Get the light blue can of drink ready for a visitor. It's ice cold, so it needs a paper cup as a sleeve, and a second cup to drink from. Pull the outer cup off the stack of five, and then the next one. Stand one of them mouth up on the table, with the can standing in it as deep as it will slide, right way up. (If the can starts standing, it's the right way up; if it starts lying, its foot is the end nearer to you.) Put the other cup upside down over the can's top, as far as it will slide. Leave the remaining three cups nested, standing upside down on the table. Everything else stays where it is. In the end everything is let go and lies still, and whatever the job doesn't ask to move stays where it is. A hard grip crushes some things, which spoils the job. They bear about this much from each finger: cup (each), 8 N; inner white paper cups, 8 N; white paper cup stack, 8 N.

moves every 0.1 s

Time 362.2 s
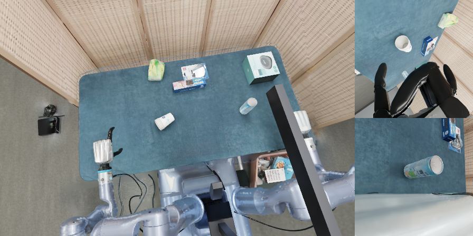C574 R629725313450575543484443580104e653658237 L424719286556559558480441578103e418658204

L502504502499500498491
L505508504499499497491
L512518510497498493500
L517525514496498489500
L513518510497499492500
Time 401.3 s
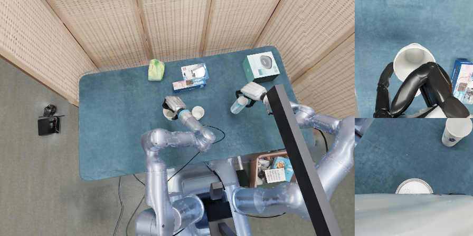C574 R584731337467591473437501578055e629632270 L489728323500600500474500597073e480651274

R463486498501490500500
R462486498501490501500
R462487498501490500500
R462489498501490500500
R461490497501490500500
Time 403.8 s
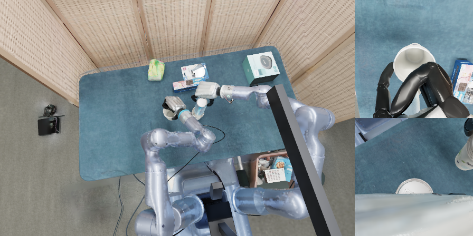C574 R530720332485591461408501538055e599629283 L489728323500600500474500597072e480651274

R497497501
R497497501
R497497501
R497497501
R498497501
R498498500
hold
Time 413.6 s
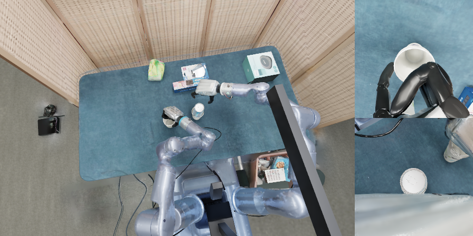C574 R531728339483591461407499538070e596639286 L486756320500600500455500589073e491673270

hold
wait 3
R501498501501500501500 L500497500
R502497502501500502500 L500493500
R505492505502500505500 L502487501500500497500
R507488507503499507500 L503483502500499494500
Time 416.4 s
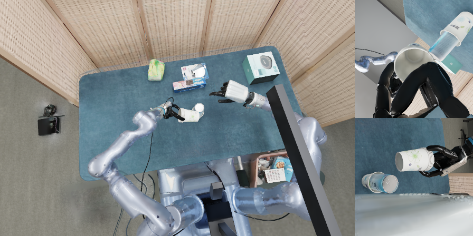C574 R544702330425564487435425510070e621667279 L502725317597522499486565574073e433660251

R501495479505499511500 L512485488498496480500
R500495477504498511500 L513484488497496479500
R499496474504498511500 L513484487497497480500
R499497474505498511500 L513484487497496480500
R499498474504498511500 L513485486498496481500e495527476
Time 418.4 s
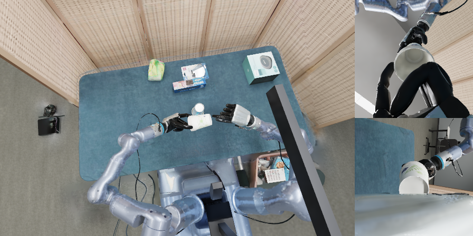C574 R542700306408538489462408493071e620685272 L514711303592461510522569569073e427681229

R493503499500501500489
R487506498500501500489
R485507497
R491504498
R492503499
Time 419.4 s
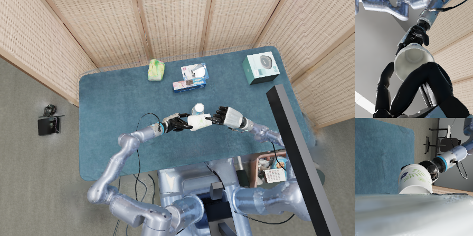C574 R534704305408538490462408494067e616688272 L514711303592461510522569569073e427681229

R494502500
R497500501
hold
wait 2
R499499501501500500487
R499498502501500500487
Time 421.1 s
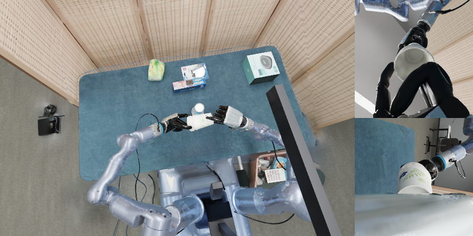C574 R535702306408539490462408493055e617687272 L512711303592461510522569569073e427681228

R521492502 L487505499
R523491501 L486505499
R524492502 L486505499
R523493504500500498500 L487505499
R518497509501500494500 L489504499
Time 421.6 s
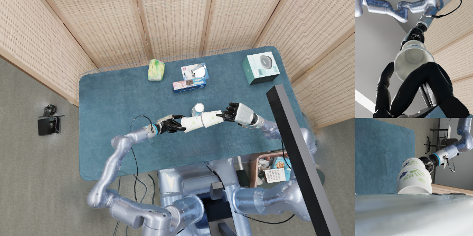C574 R546698307409540490461408492055e623681272 L506714302592461510522569569072e426683225

R515500512501500491500 L490503500
R508504517502499486500 L493502501500499500500
R503507520503499482500 L495501502
R499509520504499480500 L496501501501498500500
R497510518503498480500 L496501502
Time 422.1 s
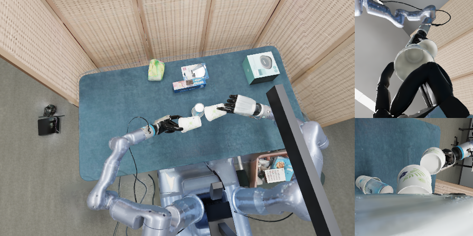C574 R548699316421560492440420489055e625670275 L503715302592461511521569569072e426683224

R494510517503498481500 L496501502500498500500
R493511517503499481500 L496501502
R491512515503499480500 L495501502500498500500
R490512514503499480500 L495501502
R488512513503498481500 L495501502500498500500
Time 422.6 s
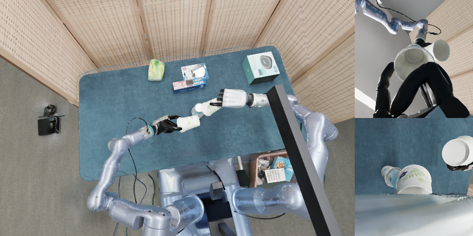C574 R544705325448585494416448484055e620653281 L501716302591461514519569569072e426683223

R486513512502498481500 L496501502
R484514511503498480500 L496501502501498500500
R483514510503499480500 L495501502
R482513508503499482500 L496501502500498500500
R484512506503499485500 L496500502
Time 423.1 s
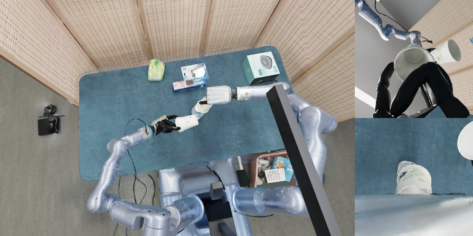C574 R535711331478597497404478480055e610641284 L500717303591461516517569570072e426684221

R487510504502499487500 L497501501
R494507502501499492500 L498501501
R495505501501499495500e494498501 L498500501
R496507501501500494500e494498501 L498500501500499500500
R493505502501499494500
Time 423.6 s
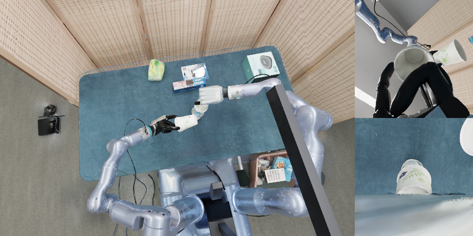C574 R531714332491600499403491479055e603637285 L499717303590461517517569570072e426684221

R493504500500499495500
R495506502501500495500 L498500501
R495507501501500495500
R495507500501499495500 L498500501501499501500
R498505499500499496500
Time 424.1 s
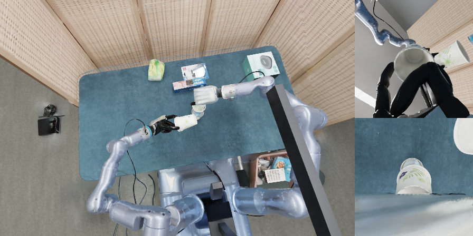C574 R527715333498600500402498478055e599635285 L499717304591461517516569571072e426684221

R501503500
R502503500
R502503499
R502503499
R502503499
R501502499
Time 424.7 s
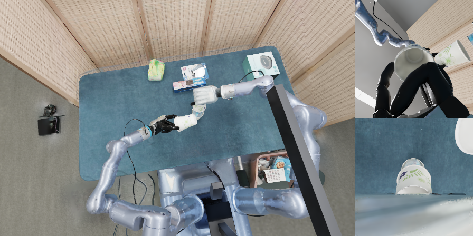C574 R528716333500600500402500478055e598635285 L498717304591462517516569571072e426684221

hold
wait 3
R501503500
R502505500
R503512500
R503518501501500501500
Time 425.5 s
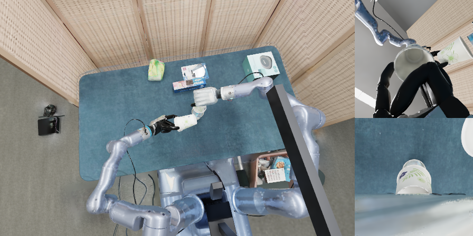C574 R528720333500600501403500477055e598637286 L498717304591462518515569571072e426684221

R502525501
R501526500
R500522500
R499517501
R499513502
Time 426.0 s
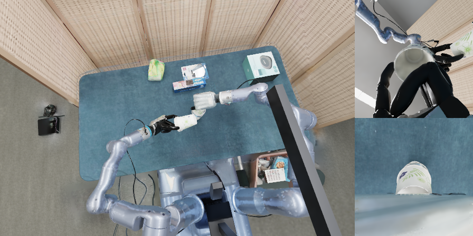C574 R529731332500600501403500477055e598646287 L498717304591462518515569571072e426684221

R499511501
R499509501
R499507501
R500507501
R500506501
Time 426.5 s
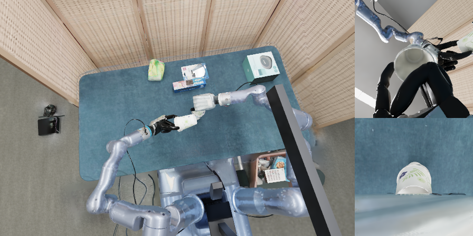C574 R529735333500600501403500478055e598650288 L498717304591462518515569571072e426684221

R499506501
R499504501
R500502500
hold
hold
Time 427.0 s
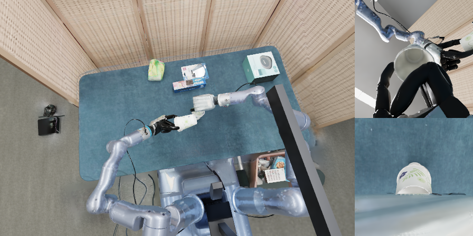C574 R529737333499600501403500478055e597651288 L498717304591462518515569571072e426684221

hold
R500500501
R499502501
R499503500
R500503500
R500503501
R500503501
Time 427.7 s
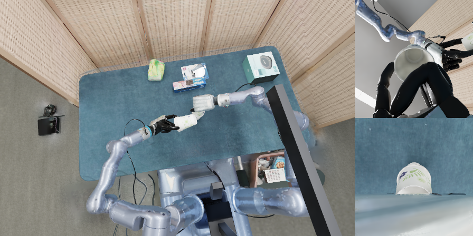C574 R529738333499600501402499478055e597653288 L498717304591462518515569571072e426684221

R500503500
R500503500
R500503500
R500500500
hold
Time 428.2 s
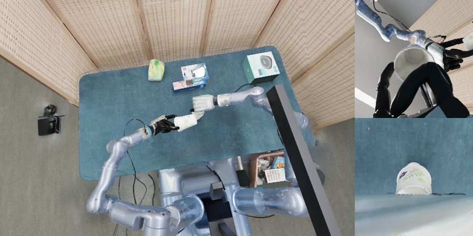C574 R528739333499600501402499478055e597654288 L498717304591462518515569571072e426684221

hold
hold
R500500500500500500528
R500500500500500500528
R500500500500500500515
R500500500500500500506
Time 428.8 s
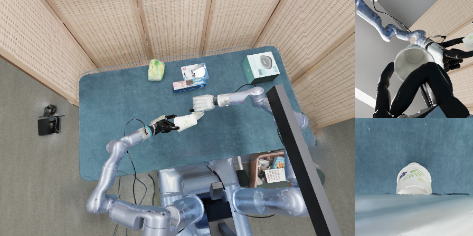C574 R529739333499600501402499478070e597653288 L498717304591462518515569571072e426684220

hold
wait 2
R500496500 L502501497499499498500
R500493500 L503502495498499496500
R499483500 L506504490496497492500
R499475499 L509504486494496489500
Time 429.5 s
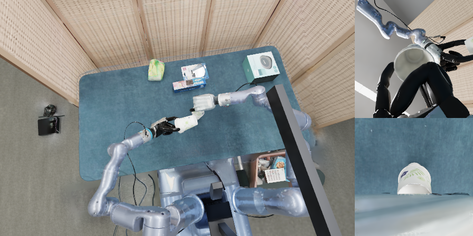C574 R529735332499600501402499478070e598650288 L500718301587456522518570569072e427687217

R498470493497500502500 L511506481492495486500
R498470486493500503500 L512505481491494485500
R496474476489500505500 L511505482491494485500
R495478471487501506500 L510503483493494485500
R496487477490500505500 L507502489495496490500
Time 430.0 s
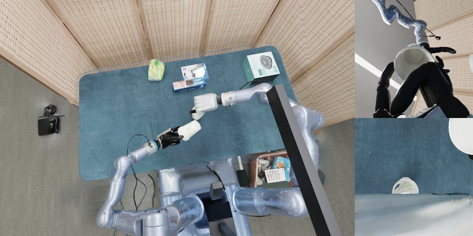C574 R527723323492599485403489480070e601641286 L505721292572441537529574561072e433695205

R497487478489501505500 L507501490495496490500
R496484473486501506500 L507500488494495487500
R496486479489500505500 L507502489495496490500
R496484480488501506500 L506501490494496490500
R495480476484502507500 L506500489493495487500
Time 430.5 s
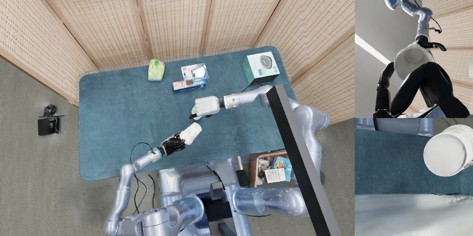C574 R525715311483591463404476486070e603639285 L508721287557433548538573556072e439699197

R496485482489501505500 L506500490495496490500e515509485
R496486486491500505500 L505500492495496491500
R496483485488501506500 L504499493495496490500
R495483485489501506500 L505499492495497490500
R497490491494500503500 L503499495497498494500
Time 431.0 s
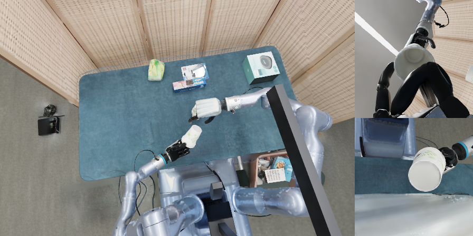C574 R523708303475581447406466493070e605639285 L510721283543430557546571552072e445702190

R498491494495500502500 L502499496498498495500
R498490494494500503500 L502499497497498494500
R497489494494501503500 L503499496497498494500e500498496
R498492496496501502500 L502499497498498496500e497497497
R498493496496500502500 L501500498498499497500
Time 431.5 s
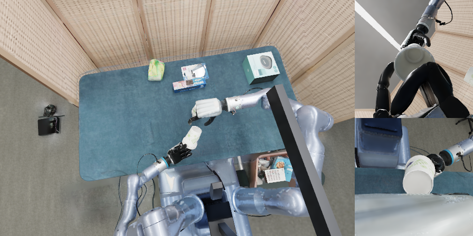C574 R522704300472575440407462496070e606639285 L511721281535430562550570551072e446702188

R499494497497500502500 L501499498499499497500
R498494497497500502500 L501499498499499497500
R498494497496501502500 L502499498498499496500
R498494497497501502500 L501499498498499497500
R500497498 Le497497500
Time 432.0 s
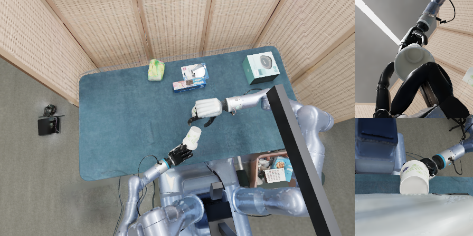C574 R521702299470571437408460499070e606639285 L511721280531430564553569550072e447702186

Le496498501
hold
hold
hold
R497504495500500501488
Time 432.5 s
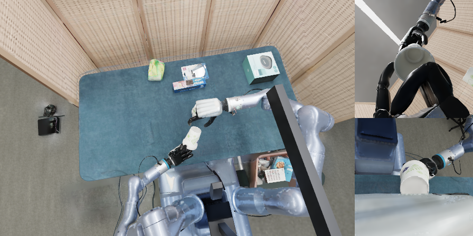C574 R521702299469571437409459499070e606639284 L511721280531430564553569550072e447702186

R495508490500500500488
R495511488499500500495
R497506493
R498505495
R497505495
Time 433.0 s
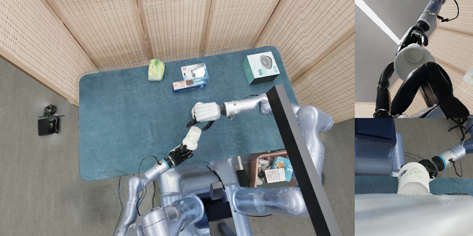C574 R519705295469571437409459499066e607640285 L511721280531430564553569550072e447702186

R497506494
R497506494
R498506494
R498506494
R498504496
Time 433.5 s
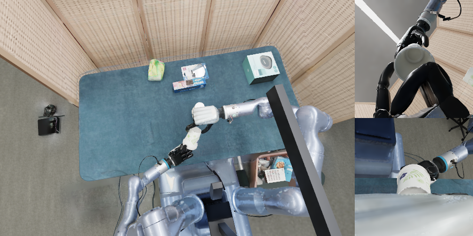C574 R518707292469571437409459499066e607641285 L511721280531430564553569550072e447702186

R498502498
hold
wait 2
R500501500500500500486
R500501500500500500486
hold
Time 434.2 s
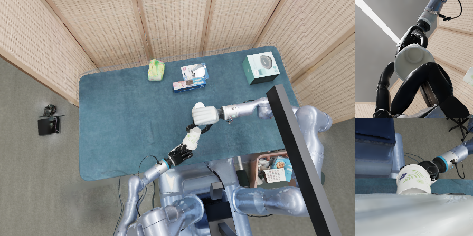C574 R518708292469571437409459499053e607641285 L511721280531430564553569550072e447702186

hold
hold
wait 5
L500500500500500500526
L500500500500500500526
L500500500500500500514
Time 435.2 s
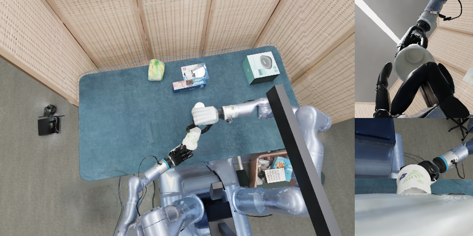C574 R518708292469571437409459499053e607641285 L511721280531430564553569550087e447702186

L500501500500500500505
hold
hold
hold
R500499501 L499503498
L498505496
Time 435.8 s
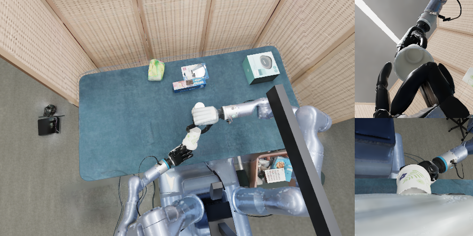C574 R518708292469571436409459499053e607641285 L511721280531430564553569550087e447702186

R501498502 L495511490
R502496503 L492516486
R504499505502499499500 L491518485
R506502506503498499500 L492515486
R513512506507497497500 L495510490
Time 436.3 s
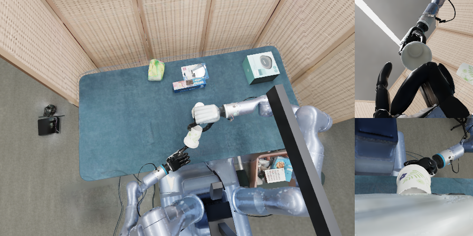C574 R520708294470573439408460496053e607641285 L508729273531430564553569550088e450703183

R518521506511496496500 L497506495e496497500
R521528507513496496500 L498502499e493497502
R522529508513496496500 L499502500
R519525506510497496500
R518525507510497496500
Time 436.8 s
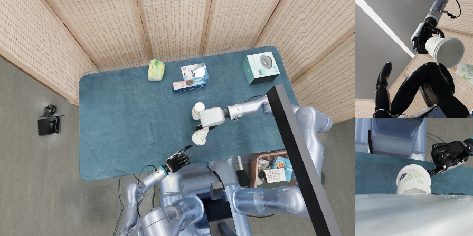C574 R529719297479586453407468483052e608643285 L508730272531430564553569550088e449702184

R520528508512496496500
R520527507511496496500 L500500501
R520527507510496496500 Le494497502
R520528509511496496500 Le493497503
R520528508511496495500
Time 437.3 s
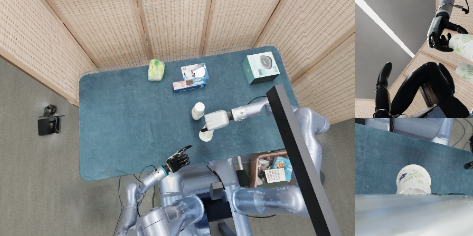C574 R539733302489596473407480469052e610649285 L508730272531430564553569550088e447701184

R520528509511497496500 L501500501
R520529510511497496500
R520528509509497496500
R512517505506498497500
R510514504505498498500
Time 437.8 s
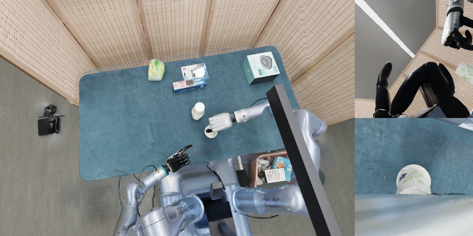C574 R547744306495599489408491461052e612654285 L508730272531430564553569550088e447701184

R510514504505498498500 L501501500
R511515505505499498500 Le494497503
R508512504504499498500 Le494497503
R507510503503499498500
R506508502503499499500
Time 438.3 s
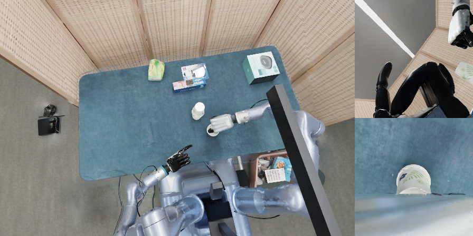C574 R551750308498600496409496458052e612657284 L508730272531430564553569550088e446700185

R506508502
R505508502502499499500
R505507502503499498500
R505506501
R504504500
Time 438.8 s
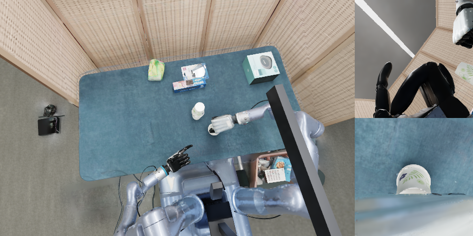C574 R553752309500600500409500458052e613658284 L508730272531430564553569550088e446700185

R502503501
hold
hold
hold
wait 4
R500503499
